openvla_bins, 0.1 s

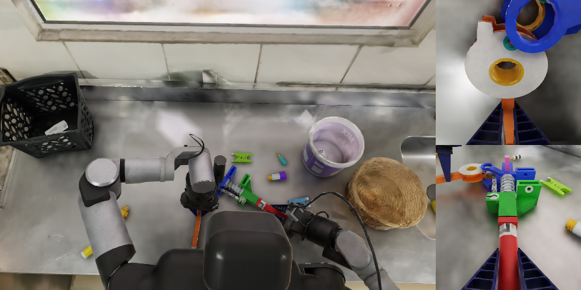R 183 225 1164, -77 -27 57, 53 -77 35, 24. L -64 240 1155, -5 59 81, 99 14 -4, 14. Camera 1181, 1 -40 -92

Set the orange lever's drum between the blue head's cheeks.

128 128 128 128 128 128 0 130 126 129 128 128 128 0
